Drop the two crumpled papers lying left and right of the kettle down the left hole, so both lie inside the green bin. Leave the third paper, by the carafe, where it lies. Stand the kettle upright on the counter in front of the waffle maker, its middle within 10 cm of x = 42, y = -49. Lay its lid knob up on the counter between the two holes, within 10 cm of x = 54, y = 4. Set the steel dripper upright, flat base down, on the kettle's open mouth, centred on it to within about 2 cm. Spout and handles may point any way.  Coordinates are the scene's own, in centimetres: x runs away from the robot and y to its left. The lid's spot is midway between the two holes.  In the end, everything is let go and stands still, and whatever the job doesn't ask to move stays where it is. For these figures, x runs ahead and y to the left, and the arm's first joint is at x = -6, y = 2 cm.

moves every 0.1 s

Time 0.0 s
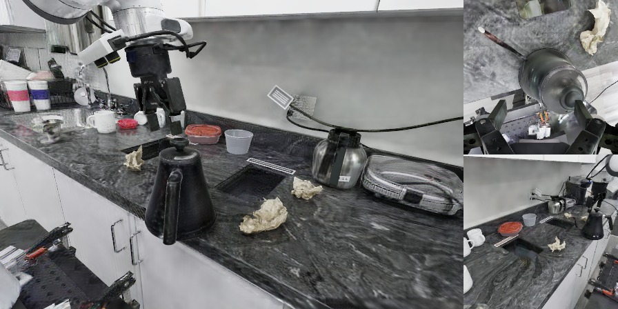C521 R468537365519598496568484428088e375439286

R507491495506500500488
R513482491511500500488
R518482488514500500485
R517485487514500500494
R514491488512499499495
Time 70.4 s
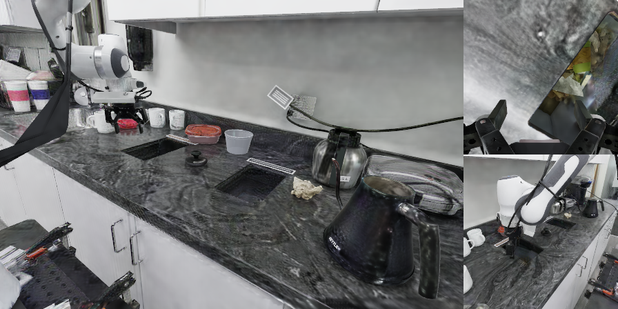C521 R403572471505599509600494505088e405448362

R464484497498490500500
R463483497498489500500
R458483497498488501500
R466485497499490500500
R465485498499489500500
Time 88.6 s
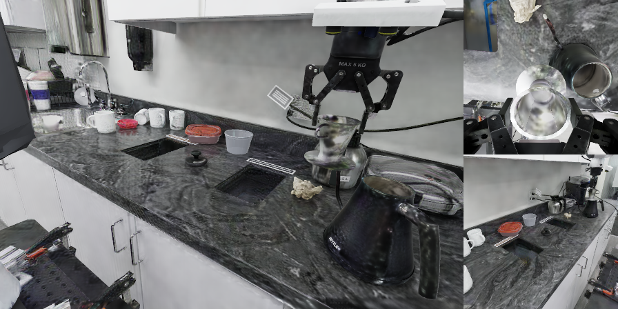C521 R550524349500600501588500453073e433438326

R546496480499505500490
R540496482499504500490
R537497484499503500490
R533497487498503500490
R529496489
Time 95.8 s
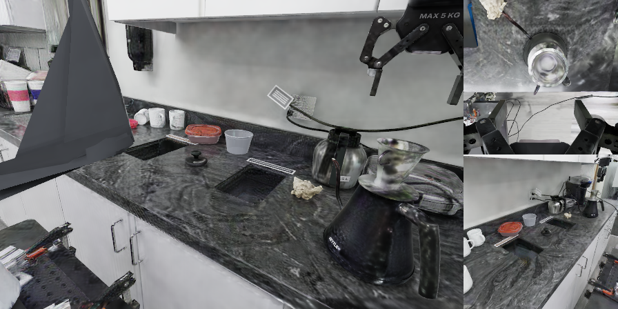C521 R563509333500600500584500446088e443444325

hold
R502496502
R502496501
R502496500
R503496499
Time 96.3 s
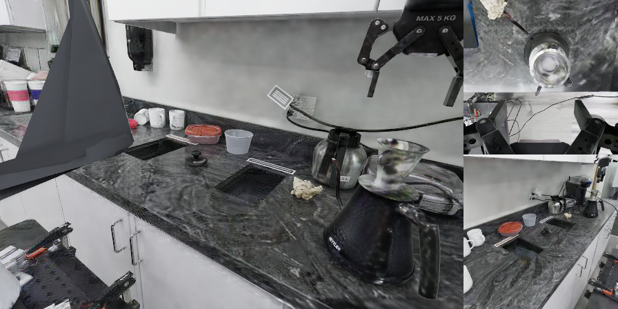C521 R563509333500600500584500446088e443444326

R502497499
R502498499
hold
hold
hold
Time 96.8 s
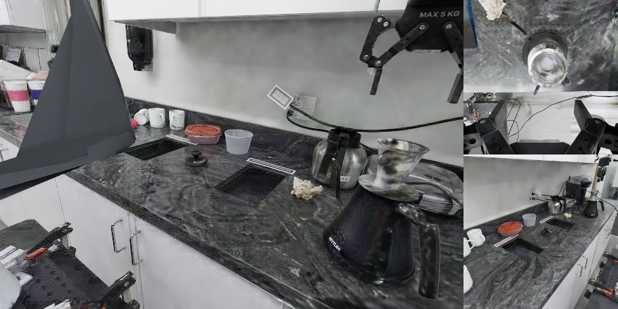C521 R563508333500600500584500445088e443444325

hold
hold
hold
hold
hold
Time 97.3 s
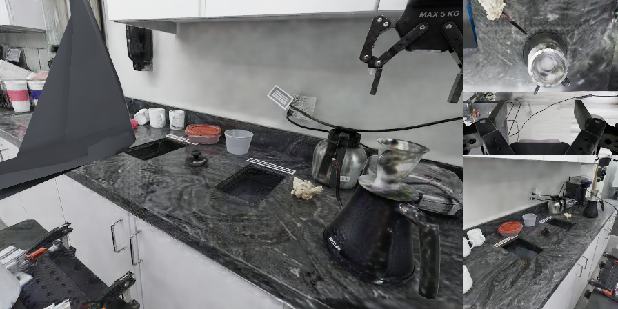C521 R563508333500600500584500445088e443444325

hold
hold
hold
hold
hold
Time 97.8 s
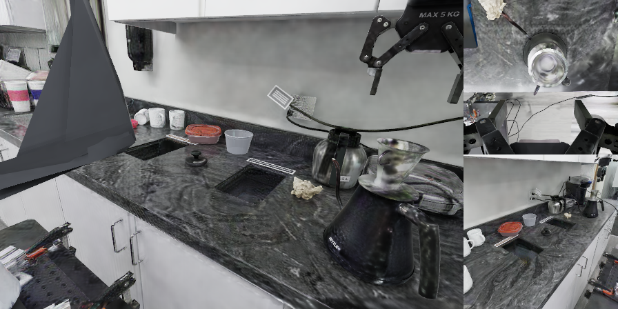C521 R563509333500600500584500445088e443444325

done
